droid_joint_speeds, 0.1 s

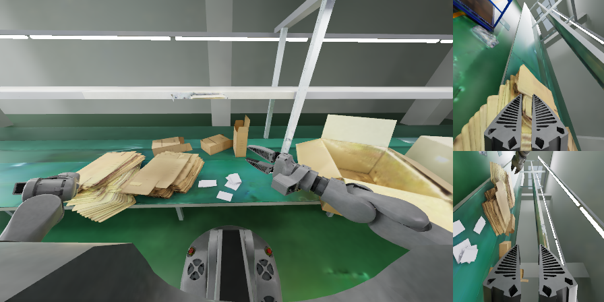R joints -120 -59 11 -135 -37 12 0, 224 -73 325, 71 70 0, 0 0 100, 52. L joints 104 35 -30 -109 -99 -15 54, 209 751 167, 55 69 -48, 65 1 76, 26. Base. Head 0 30. Camera -236 26 609, 86 0 -51, 0 -100 0

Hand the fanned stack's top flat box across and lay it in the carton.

[0.00, 0.00, 0.00, 0.00, 0.00, 0.00, 0.00, 0.57, 0.00, 0.00, 0.00, 0.00, 0.00, 0.00, 0.00, 0.78, 0.048, -0.009, -0.02, 0.00, 0.00]
